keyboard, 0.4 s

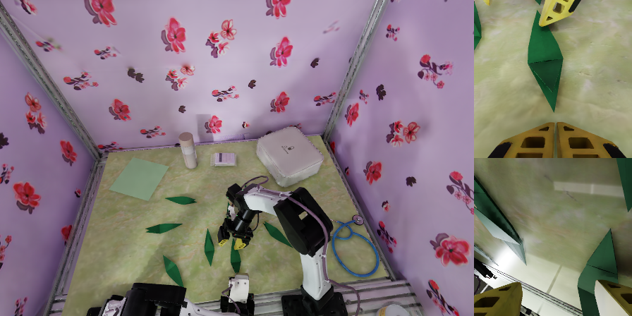R -26 869 308, -42 79 -44, 89 46 -2, 50. L 8 877 180, 3 58 82, 100 2 -5, 0. Camera 902, 0 77 64, 100 0 0

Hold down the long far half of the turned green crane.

R> f3 x1 L> a1 w5
